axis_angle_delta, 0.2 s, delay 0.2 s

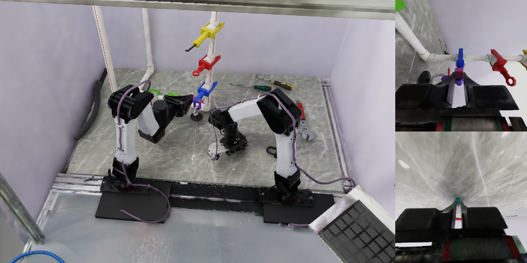R 230 -135 16, 11 -16 -98, 76 65 -2, 11. L 371 97 153, 93 -37 1, -2 -1 100, 19. Camera -740 -45 1165, 67 7 -74, 9 -100 -1

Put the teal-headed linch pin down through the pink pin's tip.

right position: -0.1 1.2 8.0; rotation: 0.75 -0.22 -0.63 15.6; gripper: 0.0
left rotation: 0.41 0.78 0.48 0.1; gripper: 0.0
